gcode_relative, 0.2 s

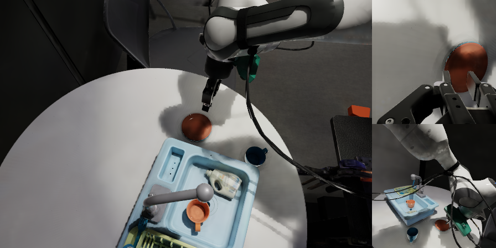R 621 -271 67, 13 39 -91, 27 87 41, 24. Camera 652 127 721, 4 -45 -89, -100 -10 0

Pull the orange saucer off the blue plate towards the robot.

G91 G1 X0.1 Y0.0 Z-5.4 A0.8 B0.4 C-1.9 S23.6
